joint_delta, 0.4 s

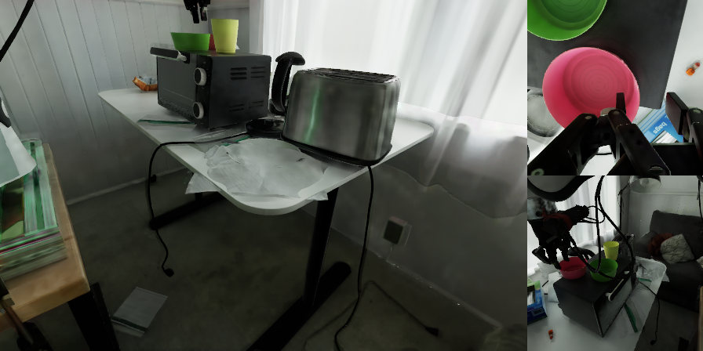R joints 16 26 18 -80 -17 102 28, 607 298 298, 2 -16 -99, -15 98 -16, 42. Camera 114 -646 258, 57 66 -48, 77 -64 3

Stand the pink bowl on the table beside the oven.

R499521497510494512499492
